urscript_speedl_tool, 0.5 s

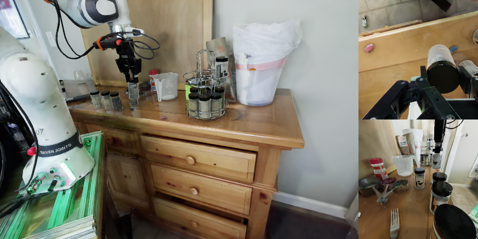R -226 199 792, 1 100 0, -82 0 58, 46. Camera 354, -4 46 89, 100 9 0

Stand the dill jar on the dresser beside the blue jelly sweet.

speedl(in_tool([0.001, 0.000, 0.096, 0.00, 0.00, 0.00]), a=5)
rq_move(239)
